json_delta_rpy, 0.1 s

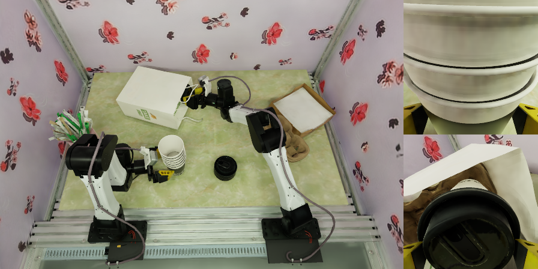R 561 56 80, 39 91 -17, 82 -42 -38, 74. L 239 126 68, 18 -98 -12, -98 -19 3, 73. Camera -168 8 965, 51 0 -86, -2 -100 0

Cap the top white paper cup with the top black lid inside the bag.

{"right": {"position": {"x": -0.3, "y": 0.0, "z": -0.1}, "rotation": {"roll": 0.4, "pitch": 0.4, "yaw": 0.1}, "grip": 0.75}, "left": {"grip": 0.76}}
